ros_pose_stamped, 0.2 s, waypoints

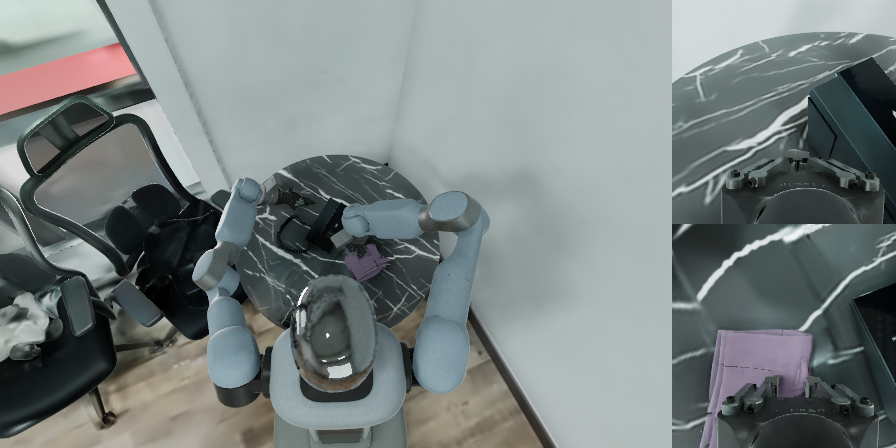R 466 -89 32, 3 -5 -100, 86 51 0, 27. L 684 73 60, 20 -74 -64, -96 -27 1, 0. Camera -113 -6 1377, 47 0 -88, -3 -100 -1
right_pose: {position: {x: 0.4656, y: -0.0894, z: 0.0321}, orientation: {x: 0.497, y: 0.867, z: -0.012, w: 0.026}}
right_gripper: {position: 0.0275}
left_pose: {position: {x: 0.6845, y: 0.0733, z: 0.0601}, orientation: {x: 0.723, y: -0.547, z: 0.336, w: 0.258}}
left_gripper: {position: 0.0000}

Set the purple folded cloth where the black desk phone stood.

right_pose: {position: {x: 0.4675, y: -0.0888, z: 0.0321}, orientation: {x: 0.497, y: 0.867, z: -0.016, w: 0.028}}
right_gripper: {position: 0.0423}
